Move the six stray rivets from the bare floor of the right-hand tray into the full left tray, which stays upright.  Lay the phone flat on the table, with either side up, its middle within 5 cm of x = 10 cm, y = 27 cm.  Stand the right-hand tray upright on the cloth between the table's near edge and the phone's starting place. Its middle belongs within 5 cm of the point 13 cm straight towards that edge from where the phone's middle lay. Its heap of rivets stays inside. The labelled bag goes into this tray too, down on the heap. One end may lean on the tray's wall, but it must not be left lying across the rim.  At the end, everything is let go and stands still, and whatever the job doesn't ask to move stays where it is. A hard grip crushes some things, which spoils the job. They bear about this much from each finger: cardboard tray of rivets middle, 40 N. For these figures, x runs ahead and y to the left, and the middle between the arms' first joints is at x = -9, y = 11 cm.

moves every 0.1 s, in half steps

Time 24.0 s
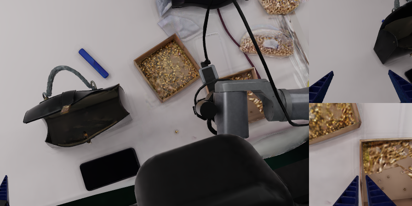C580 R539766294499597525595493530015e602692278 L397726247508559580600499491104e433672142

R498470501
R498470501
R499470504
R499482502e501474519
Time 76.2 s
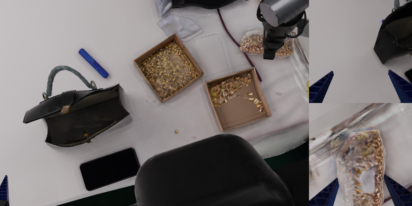C580 R582773341517599498488500401081e601679288 L397726247508559580600499491104e433672142

R501502498500500500460
R501502498500500500460
R501502498500500500460
R501490498
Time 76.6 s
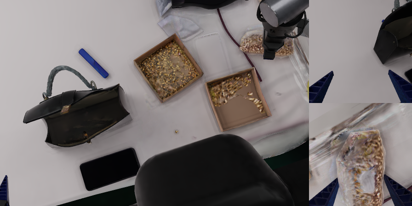C580 R582773341517599498488500401080e601679288 L397726247508559580600499491104e433672142

R501478498
R499470502
R499468504
R497466503
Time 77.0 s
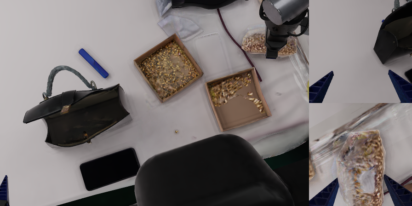C580 R583768340517598498488500401080e603676288 L397726247508559580600499491104e433672142

R497472503
R497472505
R497468503
R497466505
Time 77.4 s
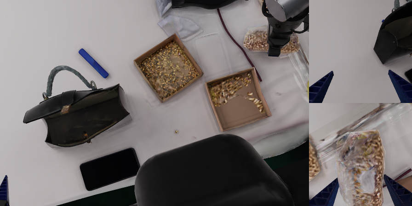C580 R583763340517598498488500401080e605674288 L397726247508559580600499491104e433672142

R497466503
R497466503
R497474503
R497486503
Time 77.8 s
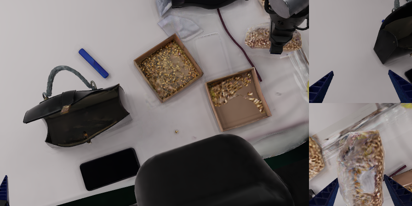C580 R582758340517598498488500401080e606672288 L397726247508559580600499491104e433672142

R499492504
R499494504
R499494502
R499494502
R499496502
hold
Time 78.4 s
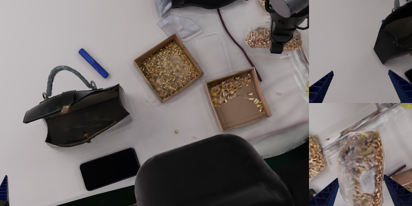C580 R582758341517598498488500401080e606671288 L397726247508559580600499491104e433672142

hold
R497498497e500500500
R487502486500504500490e503504497
R478508472500508500490e507508489
R468512455500508500490e512512485
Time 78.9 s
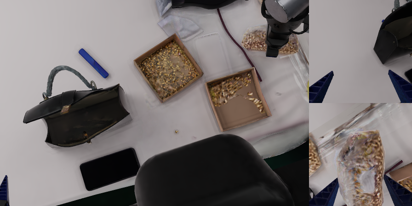C580 R579758337517599498484501401080e607672287 L397726247508559580600499491104e433672142

R459512442501510502490e516514479
R454510432501512504490e519514474
R454506424501514504490e522514473
R451502419502516507490e522514471
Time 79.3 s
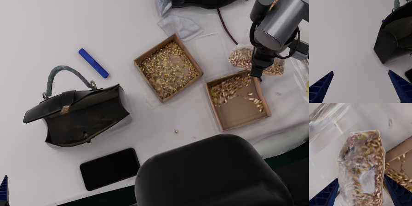C580 R569760323514599498472501404080e611675282 L397726247508559580600499491104e433672142

R452498415502516507490e523512469
R456494416502516507490e520512470
R459490421502514509490e518510472
R465486429500512508490e517506475
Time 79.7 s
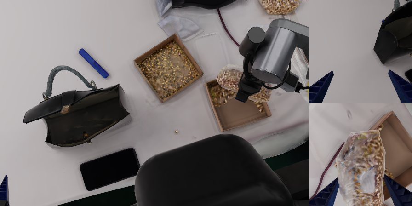C580 R560758306508600498460501408080e615677276 L397726247508559580600499491104e433672142

R472486439500512506490e514504479
R481490456501510504490e510504484
R489494472e507502489
R495498488e503502495
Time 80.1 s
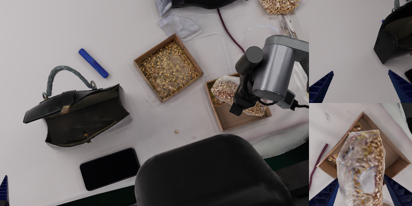C580 R557756299505600498455500411080e617678273 L397726247508559580600499491104e433672142

R499500496
hold
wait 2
R501514498
R500526500
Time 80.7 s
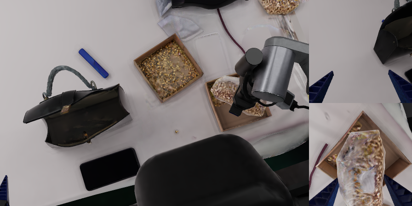C580 R556757299505600498455501411080e616679273 L397726247508559580600499491104e433672142

R501530498
R501530498
R501532498
R501526498
